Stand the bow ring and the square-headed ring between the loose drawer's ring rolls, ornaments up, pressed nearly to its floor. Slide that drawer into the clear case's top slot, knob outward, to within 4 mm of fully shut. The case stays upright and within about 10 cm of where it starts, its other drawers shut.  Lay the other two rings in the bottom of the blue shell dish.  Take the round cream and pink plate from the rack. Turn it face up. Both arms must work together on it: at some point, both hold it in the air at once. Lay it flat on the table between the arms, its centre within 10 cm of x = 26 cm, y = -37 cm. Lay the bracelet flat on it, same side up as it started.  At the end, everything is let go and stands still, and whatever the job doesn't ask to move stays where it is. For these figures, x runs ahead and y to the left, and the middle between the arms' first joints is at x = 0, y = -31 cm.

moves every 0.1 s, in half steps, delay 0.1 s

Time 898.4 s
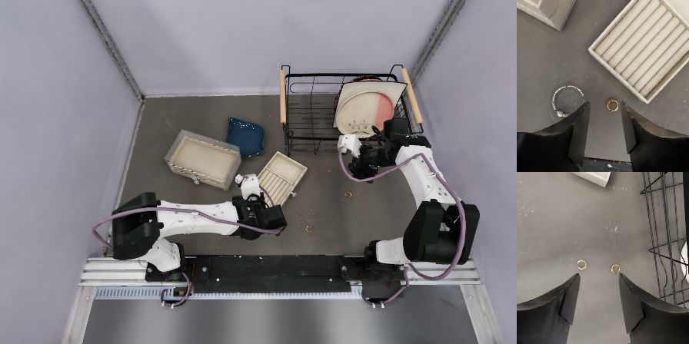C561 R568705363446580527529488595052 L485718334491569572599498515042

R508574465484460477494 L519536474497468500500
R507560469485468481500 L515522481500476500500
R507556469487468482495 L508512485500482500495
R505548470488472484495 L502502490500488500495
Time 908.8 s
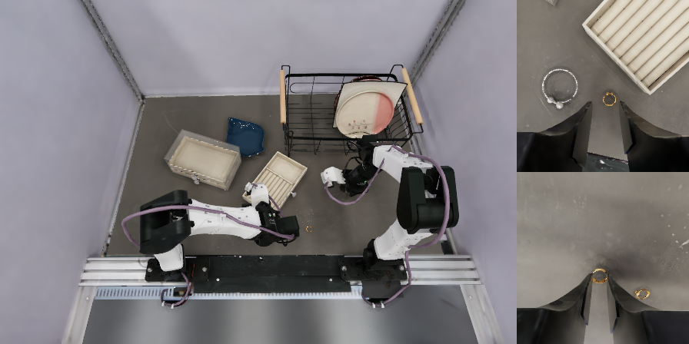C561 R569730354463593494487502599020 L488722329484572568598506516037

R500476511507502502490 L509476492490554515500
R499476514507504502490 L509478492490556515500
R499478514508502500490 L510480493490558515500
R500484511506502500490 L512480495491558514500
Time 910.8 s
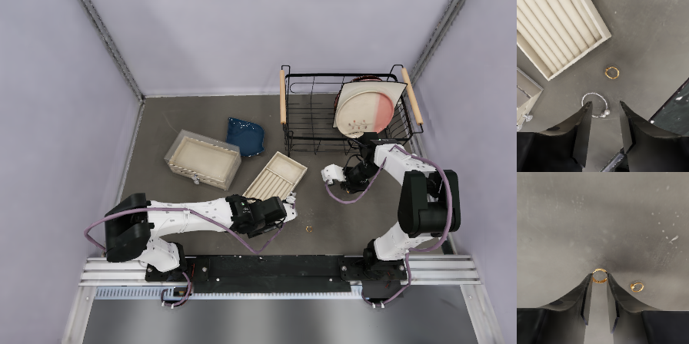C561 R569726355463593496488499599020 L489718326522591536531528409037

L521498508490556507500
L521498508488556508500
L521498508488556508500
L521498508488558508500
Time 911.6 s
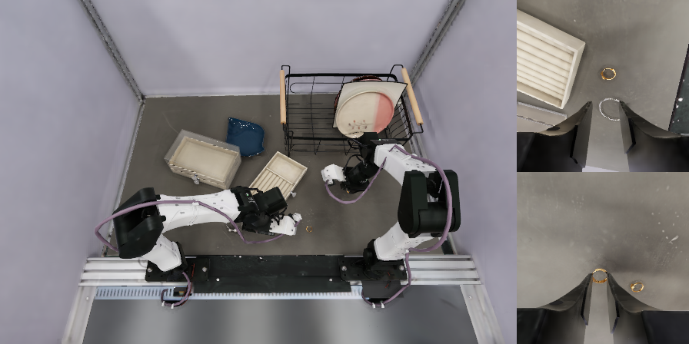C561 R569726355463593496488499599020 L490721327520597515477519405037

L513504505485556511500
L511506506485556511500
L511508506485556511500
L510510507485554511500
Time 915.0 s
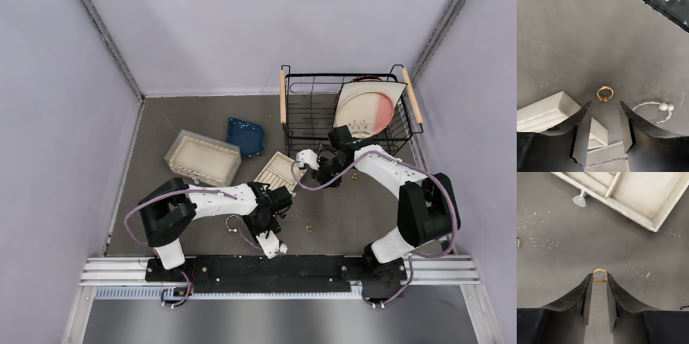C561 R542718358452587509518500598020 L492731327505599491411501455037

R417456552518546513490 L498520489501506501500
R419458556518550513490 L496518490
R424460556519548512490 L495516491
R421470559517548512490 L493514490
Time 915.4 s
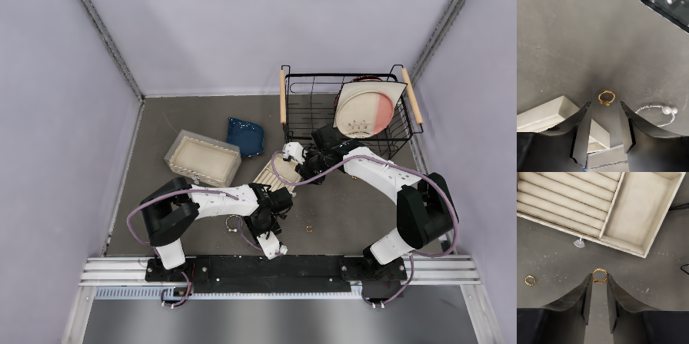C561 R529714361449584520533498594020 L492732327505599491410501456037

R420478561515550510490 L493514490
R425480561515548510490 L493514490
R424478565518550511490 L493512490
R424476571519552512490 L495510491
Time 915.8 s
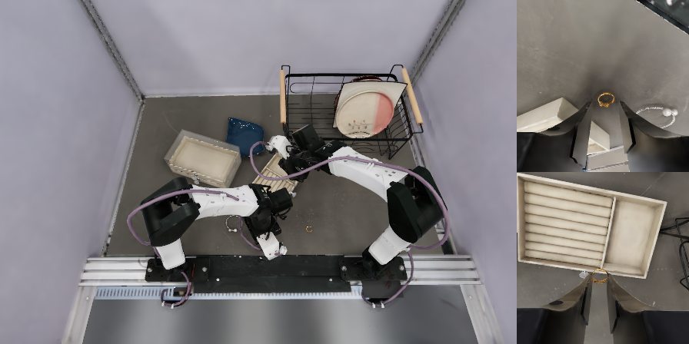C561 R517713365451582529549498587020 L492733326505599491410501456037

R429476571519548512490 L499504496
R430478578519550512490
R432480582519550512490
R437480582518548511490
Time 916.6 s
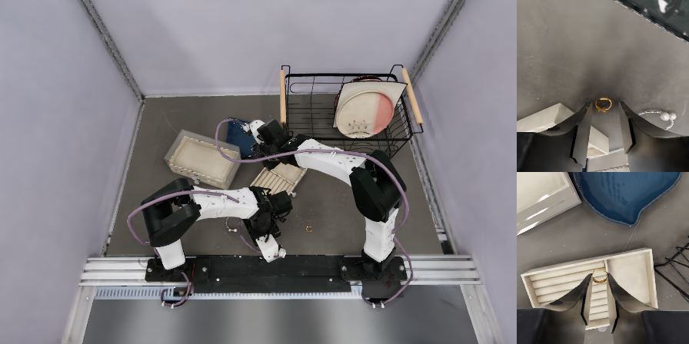C561 R496714381461578548576498565020 L492734325505599491409500457037

R459492600514544509490
R464494599512542508490
R474504598510540505490
R483512597508540503490
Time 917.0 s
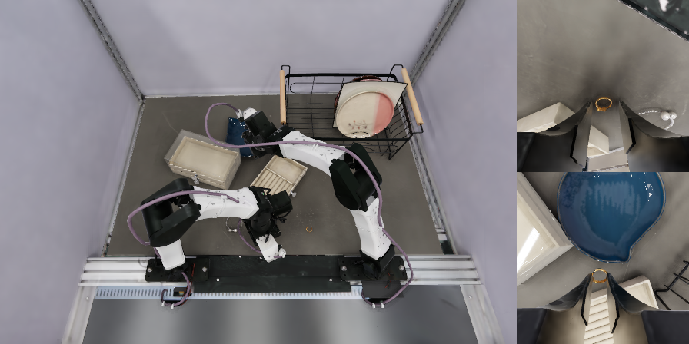C561 R487715394466575556585500552020 L492734326505599491409500457037

R491514590507536502490
R497520585507534499490
R503522579507530499490
R506520574507528499490
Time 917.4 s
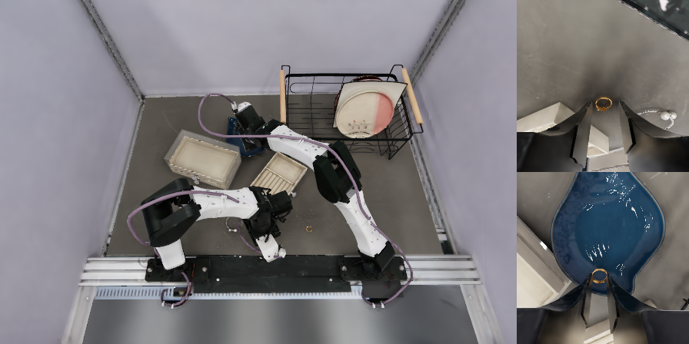C561 R481720405471575559591502542020 L492734326505600491409500457037

R511512553507522499490
R512512543507518496490
R511508536509516498490
R505506541510514499490
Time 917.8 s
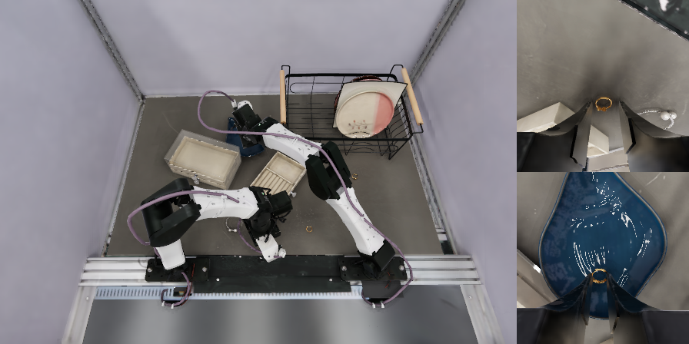C561 R480725410474576560593502537020 L492734326505600491409500457037

R508508539510514499490
R511504536509512498490
R514502533509512498490
R513498534511512498490
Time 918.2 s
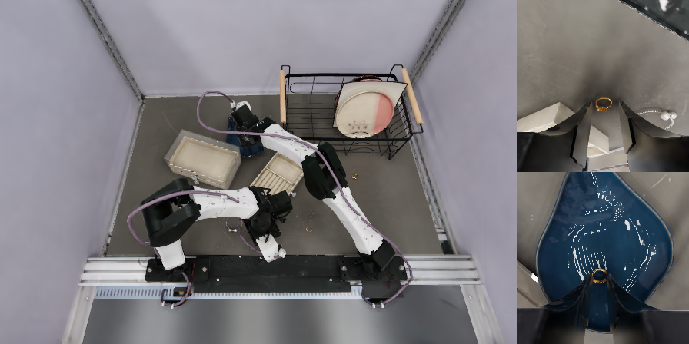C561 R478728412475576560593502536020 L492734326505600491409500457037

R511500533511512498490
R510500532511512498490
R512498530511512498490
R513496529510512499490
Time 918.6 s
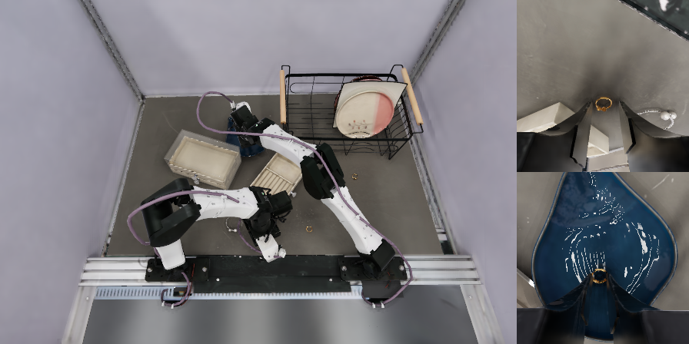C561 R478730413475576560593502536020 L492734326505600491409500457037

R514490527511512500490
R514488527511512500490
R514486527513510499490
R514486527513510499490
R514486527513510499490
R514486527513510499490
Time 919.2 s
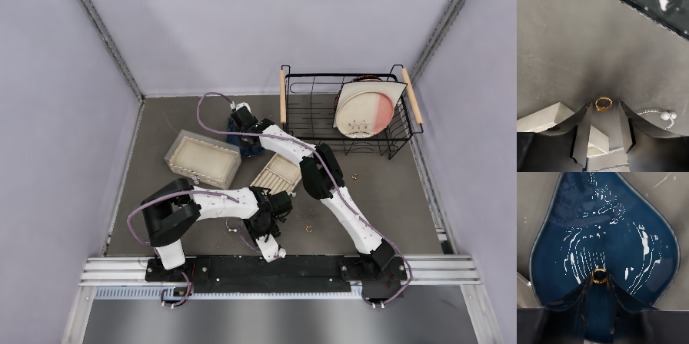C561 R478731413476576560593502536020 L492734326505600491409500457037

R512488525510510499490
R511490517508508500490
R505494509506504500490
R500496503
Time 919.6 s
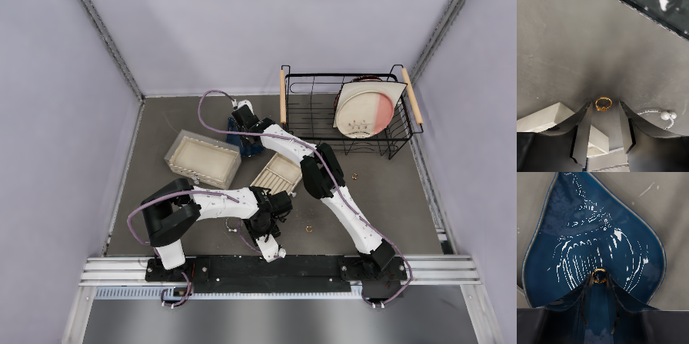C561 R480730416479574564595500532020 L492734326505600491409500457037

R497492500
R494488500
R496488498
R496488498
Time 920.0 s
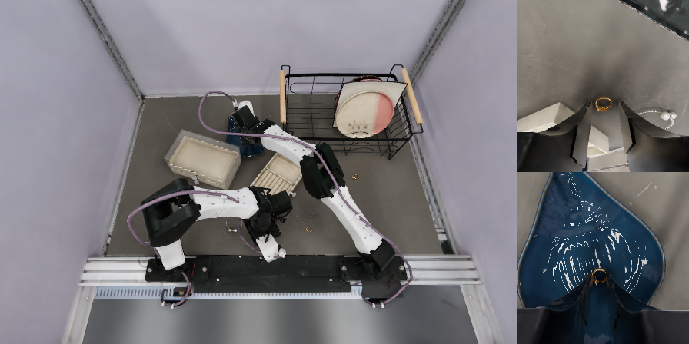C561 R480731417479573565595499531020 L492734326505600491409500457037

R496490498
R496490498
R496488498
R496490498
R497490500
R497490500
R497490500
R497490500
R497490500
R497490500
R497490500
R497492500499500501514 L500502500
R500492500500500500511 L500506500
R500496500500500500510 L500506500
R502504496 L497506500
R507496493 L497506500
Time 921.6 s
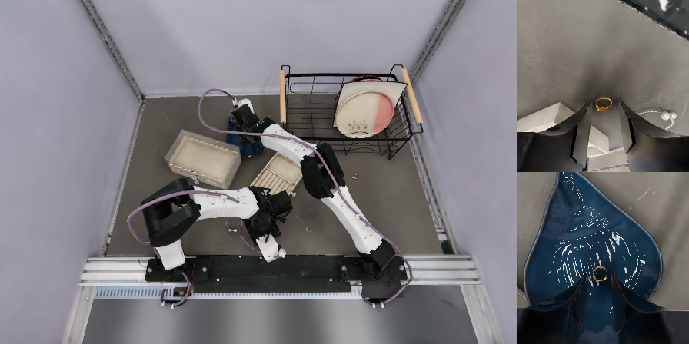C561 R480729417478573565595500531030 L492734326505600491409500457037

R509486489 L497506500
R515474484 L500504500
R516470479 L500504500
R516476479 L500504500
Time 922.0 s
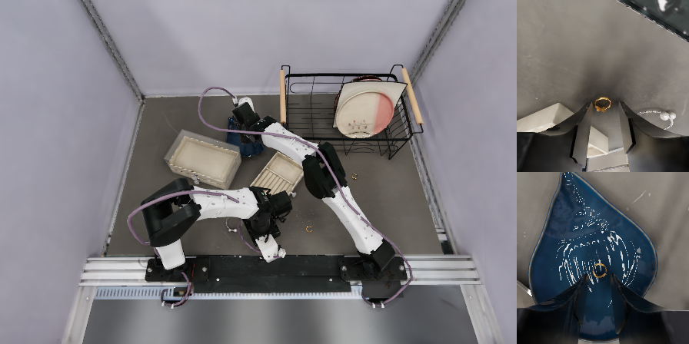C561 R481724416478572566595501531030 L492734326504600491409500457037

R515484484 L500504500
R515498484496500496500
R513512485495500494500
R515516484493500495500
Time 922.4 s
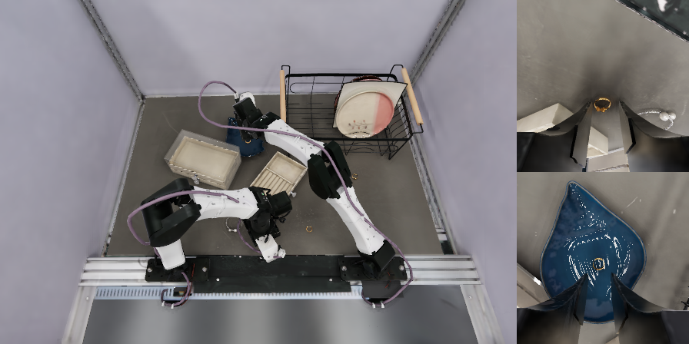C561 R481718415477571567595501531030 L492734326504600491409500457037

R513512485495500494500
R513508485496500496500
R510502485
R510504490
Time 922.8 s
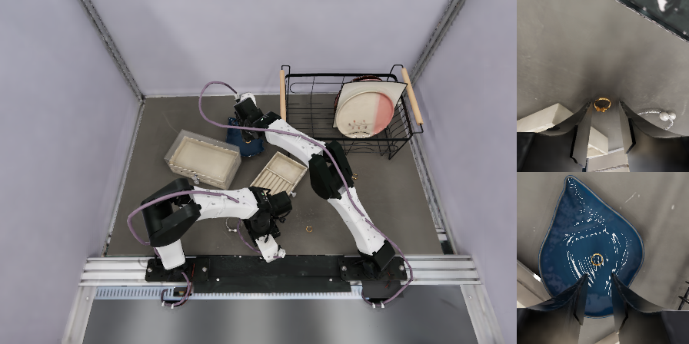C561 R483718414478572566595501531030 L492734326504600491409500457037

R507510493
R506516495
R506520495496502496500
R506520495496502496500
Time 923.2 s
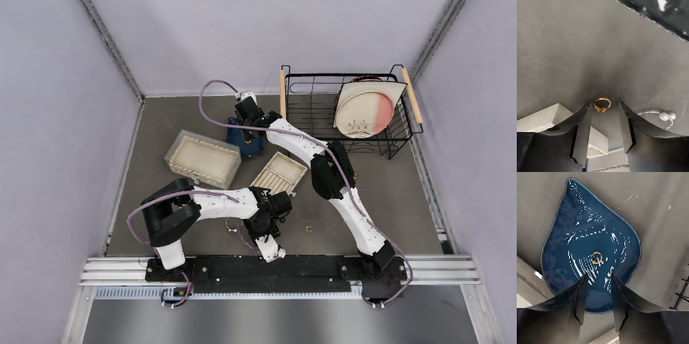C561 R483716413477572566595501531030 L492734326504600491409500457037

R506520495496502496500
R506518497
R506516497
R504516499
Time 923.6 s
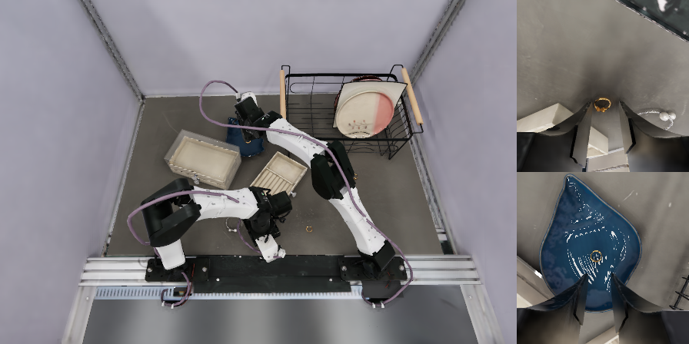C561 R483716413478572565595501531030 L492734326504600491409500457037

R504514499
R504514499
R504514499
R504514499
R501510499
R500506500
R499504501
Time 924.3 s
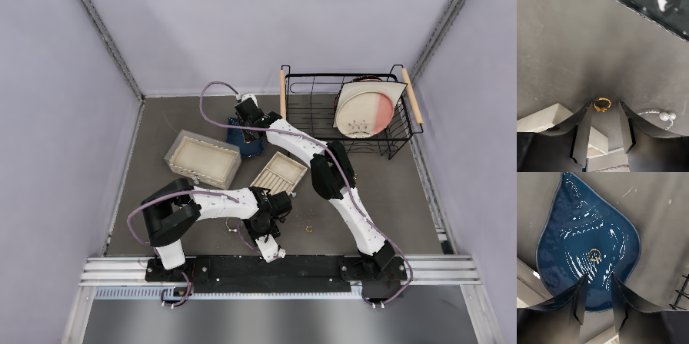C561 R484717413479573565595500531030 L492734326504600491409500457037

R499504501
R499504501
R499504501
R499504501
R499504501
R499504501
R499504501
hold
R499504501
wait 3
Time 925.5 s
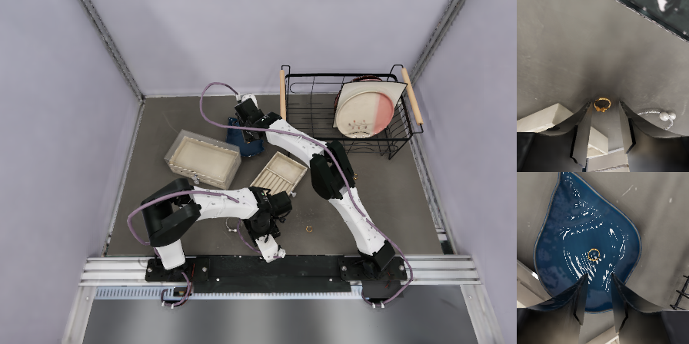C561 R484719413480573565595500530030 L492734326504600491409500457037

R499494501
R499494501
R499494501 L501502501499500499463
R499496501 L501502501499500499463
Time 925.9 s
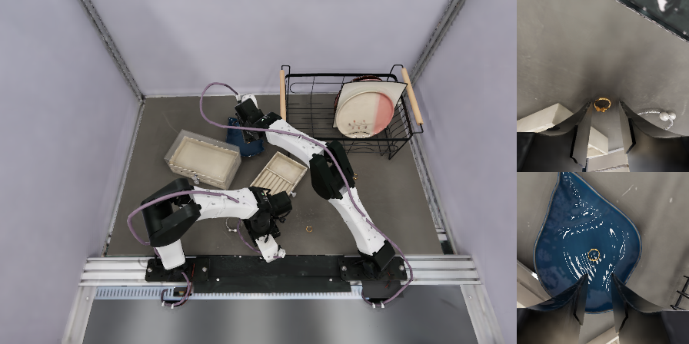C561 R484719413480573565595500530030 L491734325504600491410500457030

R499496501 L504502502500502497476
L504502502500502497480
L504502502500502497480
L504502502500502497480
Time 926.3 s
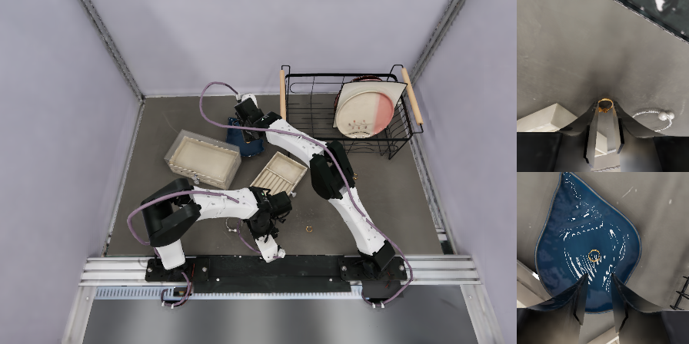C561 R484718413479573565595500530030 L491734325504600491410500457020

L504502502
L504502502
L504486502
L504468502
L504452502
L504434502
L506436503
L506444503
L500462500
L500470500
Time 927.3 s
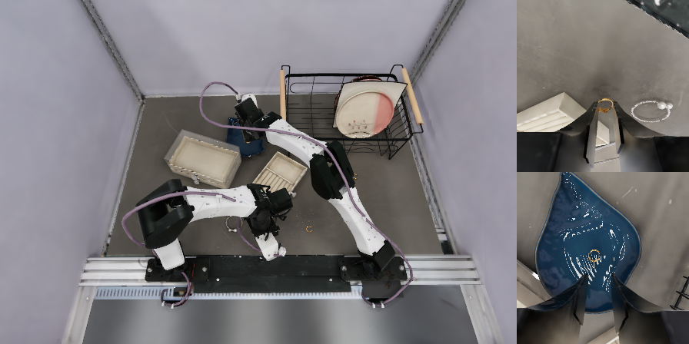C561 R484718413479573565595500530030 L492730326505600492409501458020

L503472500
L504472502
L506474503
L504480502
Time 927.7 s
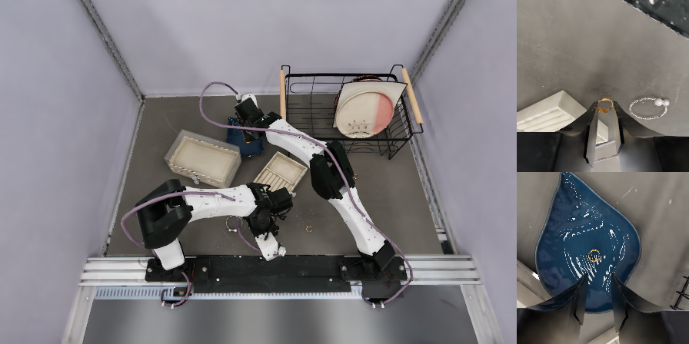C561 R484718413479573565595500530030 L492728326505600491409501458020

L500490500
hold
hold
hold
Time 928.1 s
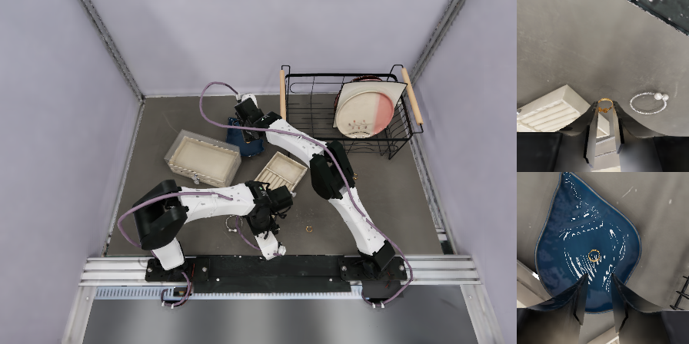C561 R484718413479573565595500530030 L492726326505600492409501458020

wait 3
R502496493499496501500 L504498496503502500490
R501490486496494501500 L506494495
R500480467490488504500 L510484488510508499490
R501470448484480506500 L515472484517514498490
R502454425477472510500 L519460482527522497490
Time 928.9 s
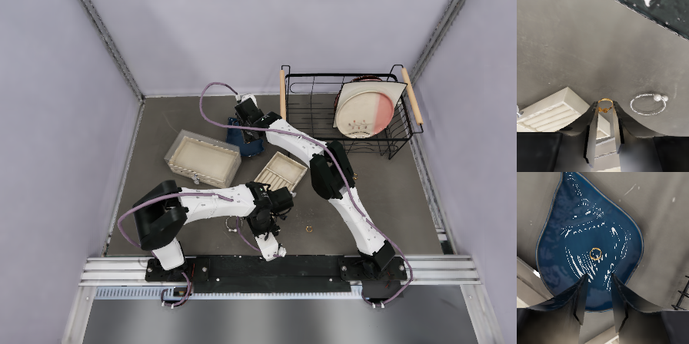C561 R484719411478575563595501532030 L493725324506599492408502461010

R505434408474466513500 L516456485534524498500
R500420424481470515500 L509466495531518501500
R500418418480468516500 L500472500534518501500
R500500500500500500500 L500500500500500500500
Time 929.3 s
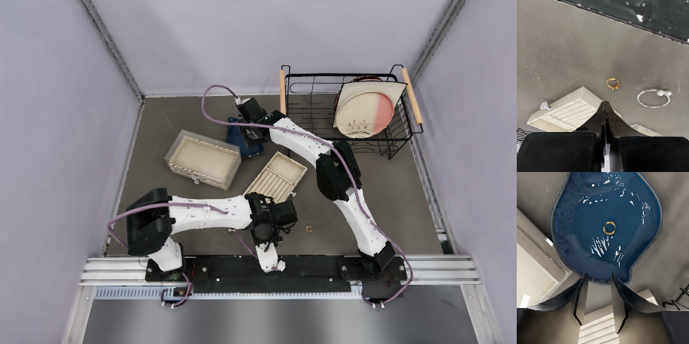C561 R483715402468580550590509542030 L496720319508600501404508473000

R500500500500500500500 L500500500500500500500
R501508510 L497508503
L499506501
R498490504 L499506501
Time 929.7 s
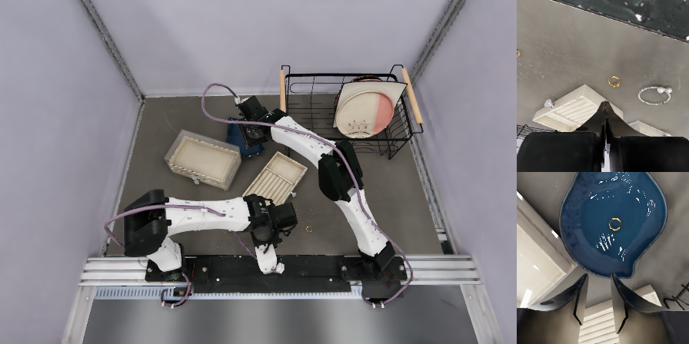C561 R483714400467581548590511543030 L497718319509600503404510475000

R498492504 L499506501
R498492504 L494516511496486504500
R498492504 L485534528484456506500
R498492504 L476552544474428507500
R498492504 L476554547471422507500
R498492504 L488536528481442504500
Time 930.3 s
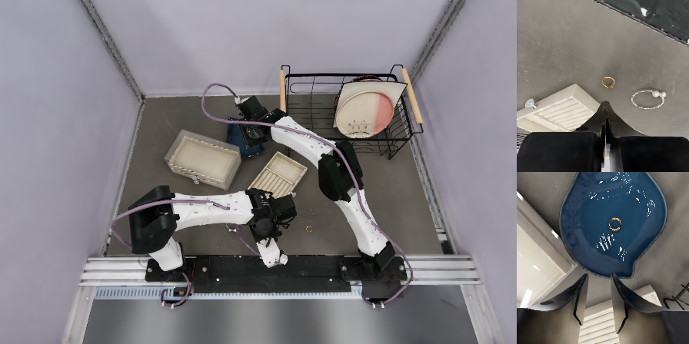C561 R483714400467581548590511543030 L493723323506600497410504457000

R498492504 L505516509490468498500
R499492501 L514504501496484496500
R499494501 L514504501497490497500
R500494500 L511506500499492499500
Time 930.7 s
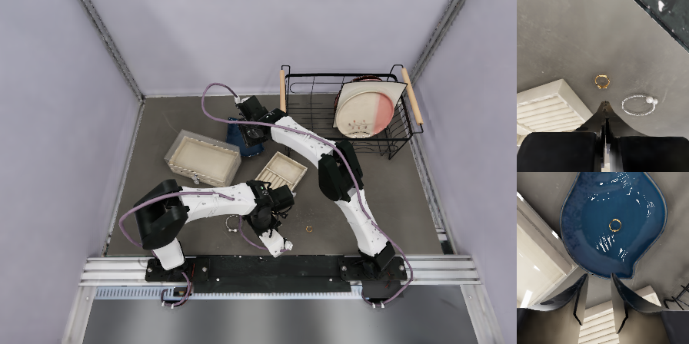C561 R483714400467581549590511543030 L491725326505600492418500443000

R500494500 L510506502500492497500
R501496499 L507506502499494499500
R501496499 L507504502
R501496499 L503504500
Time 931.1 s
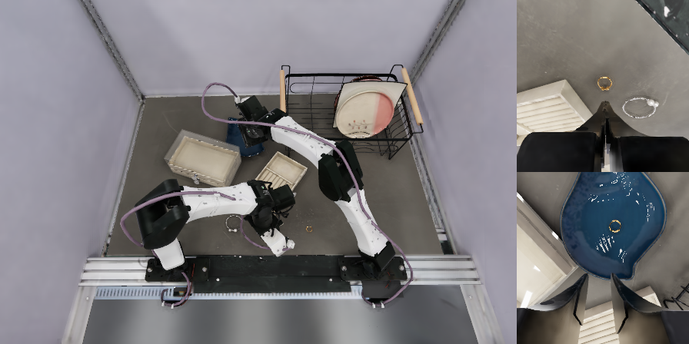C561 R483714401466580549590511543030 L492726326506599492420500440000

R501496499
R501496499
hold
hold
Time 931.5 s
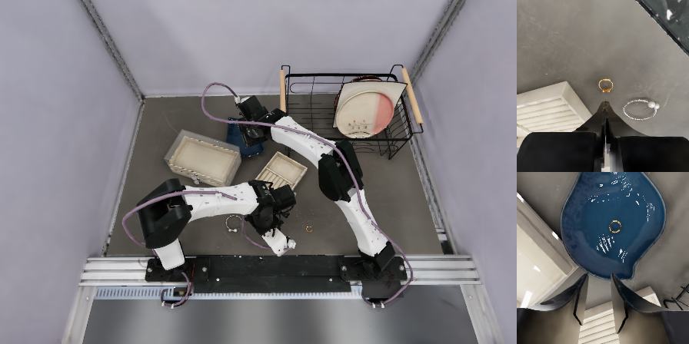C561 R483714401466580549590511543030 L493726326507599491420500440000

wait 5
L500500500500500500537
L500500500500500500537
L500500500500500500531
L500500500
L500500500
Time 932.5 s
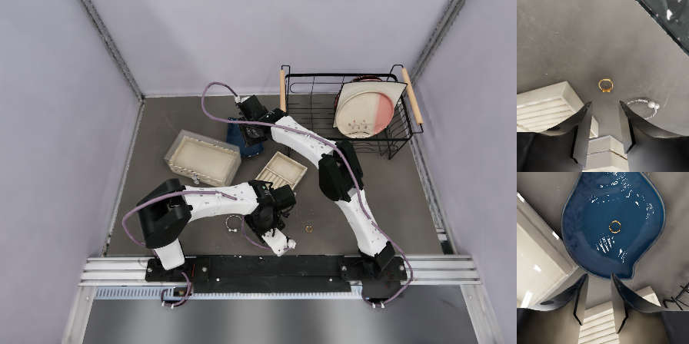C561 R483713401466580550589511543030 L493726326507599491420500440036

R501504499 L500498500
R501504499
R501504499 L499504499
R501504499 L499510499
R501504499 L500520497
R501504499 L499530496
R501504499 L496536493
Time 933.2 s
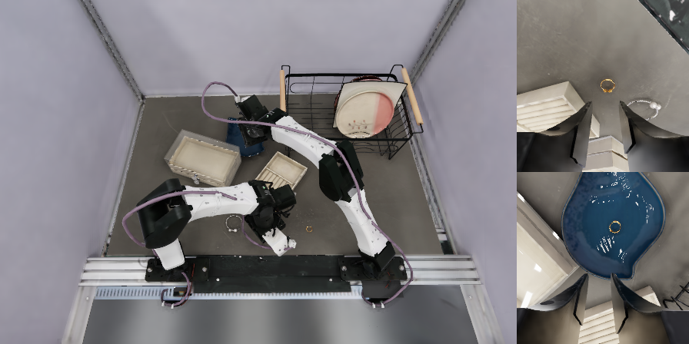C561 R483713401466580550589511543030 L494726326508599492420502440036

R501504499 L492540491
R501504499 L492538491
L492536491
L492530491
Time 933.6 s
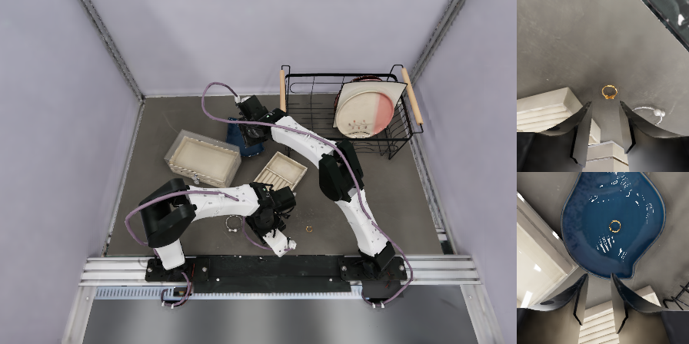C561 R483713401466580549590511543030 L494730326508599492420502440036

L492530491
L492528491
L490528490
L488526490
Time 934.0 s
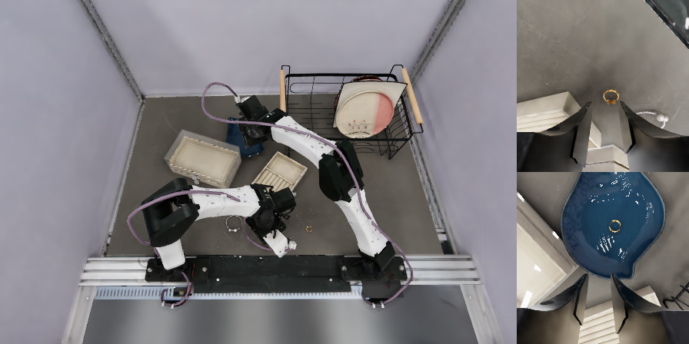C561 R483713401466580549590511543030 L494731326509599492420503440036

L488522490
L488518490
L488518490
L488518490
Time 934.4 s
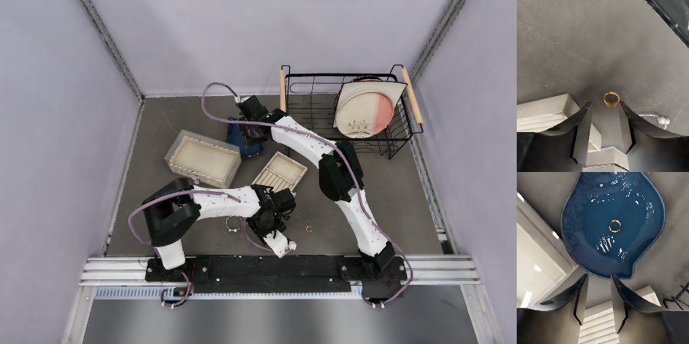C561 R483713401466580549590511543030 L494732326509599493420503440036

L488516490
L493510493
L497502497
hold
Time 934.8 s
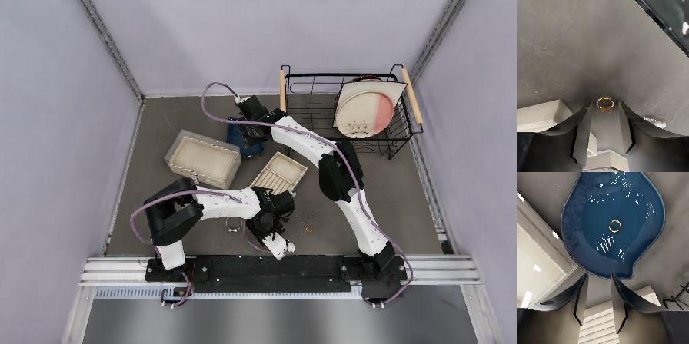C561 R483713401466580549590511543030 L493734325507599492420500440036

hold
L500498497
L500496497
L502496496
L502496496
L502498496
hold
L500500500
L500502500
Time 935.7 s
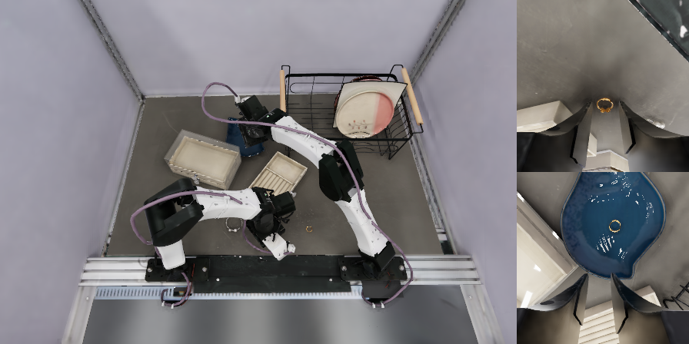C561 R483713401466580549590511543030 L493734325507599492420500440036

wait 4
L499504499
L499506499
L499506499
L499506499
L499506499
L499506499
L499506499
L499506499
L499506499
L499506499
L499506499500500500463
L499506499500500500463
L504506502501502499476
L506506503503502497481
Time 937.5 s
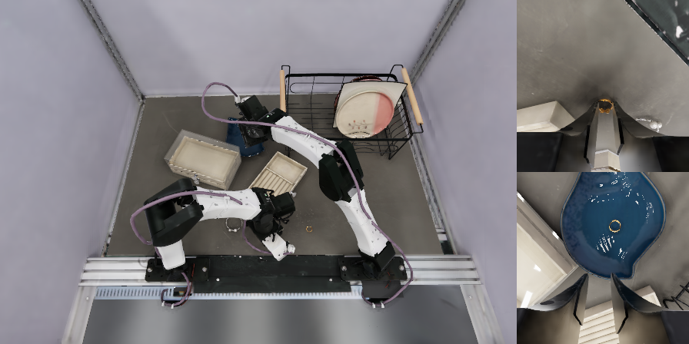C561 R483713401466580549590511543030 L492734324506599491421499439020

L506506503503502497481
L506506503503502497481
L506506503
L506506503
L506488503
L506472503
L506454503
L506438503
L507438505
L511444506503502494490
L508458506
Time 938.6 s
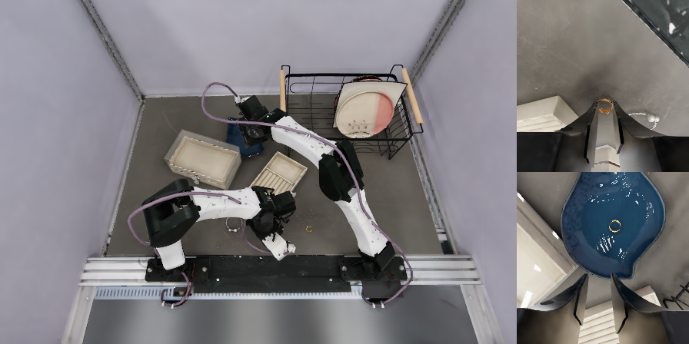C561 R483713401466580549590511543030 L493731324505599491420499440020

L507468505
L508470506
L510470507503502494490
L511472506503502494490
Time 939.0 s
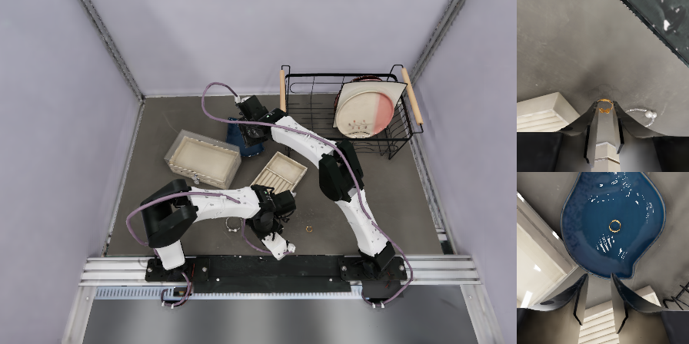C561 R483713401466580549590511543030 L493729324505599491420499440020

L508478506503502494490
L503490503
hold
hold
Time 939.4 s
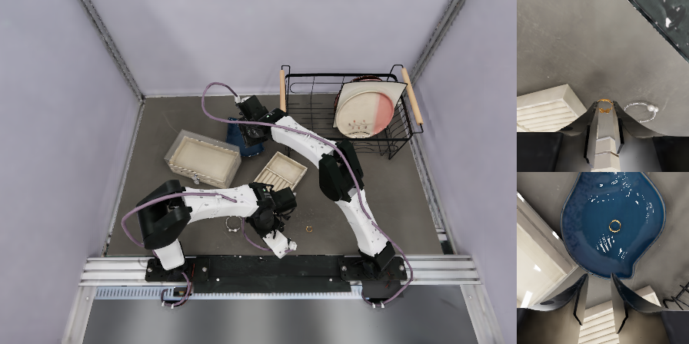C561 R483713401466580549590511543030 L494726324508599492420501440020

L499504501
hold
hold
hold
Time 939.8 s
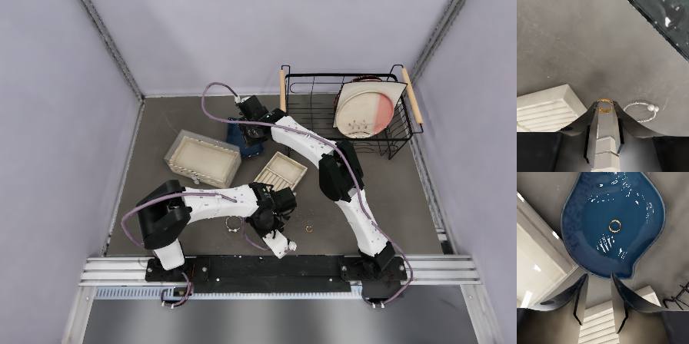C561 R483713401466580549590511543030 L494726324508599492420501440020

L497504500
L497504500
L497504500
L494504500
L496502498
L496504498
L496504498
L497504500
L496502498
L496502498
L496504498500498503506
L497502500
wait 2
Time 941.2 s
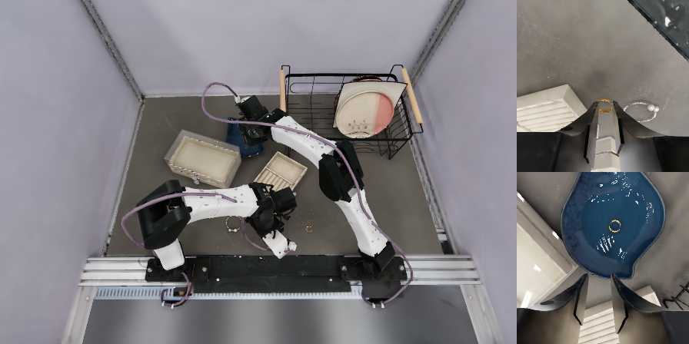C561 R483713401466580549590511543030 L494726325507599492420501440020

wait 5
R500502500
R500506497499500499500
R502510496
R502510496
R502508496
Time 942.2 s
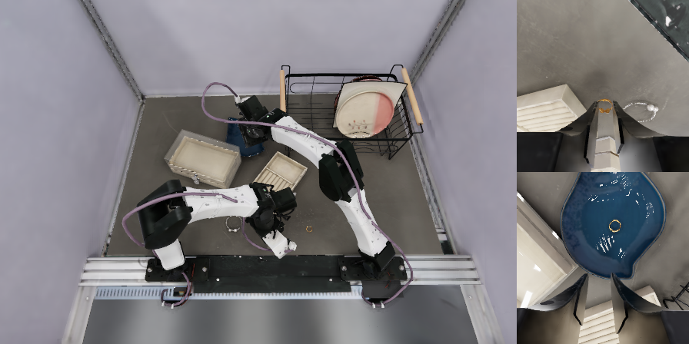C561 R483714400467581549590511543030 L493727325507599492420501440020

hold
R497498503
R497498503
R497498503
R496498501
R497498503
R497498503
R497498503
R497498503
R499498501
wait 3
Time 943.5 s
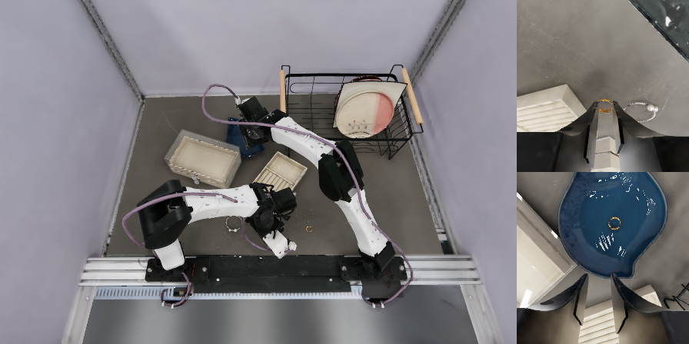C561 R483715400467581549590511543030 L493727324507599492420501440020

hold
hold
R500498494497496500500 L501498499501504499500
R499498487494494500500 L502496496503506500500
R501494472490486501500 L503490492508512500500
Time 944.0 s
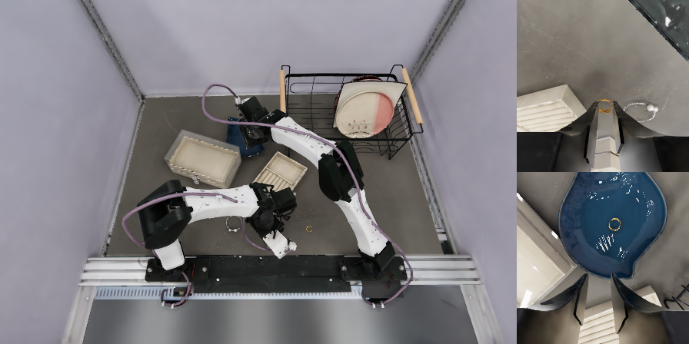C561 R483714400467581549590511543030 L494727324507599492420501440020

R502490455484480504500 L505484487513516502500
R507486431477470505500 L503474483520524504500
R509482413473462506500 L502466485524530505500
R511480400469454507500 L500460489530534505500
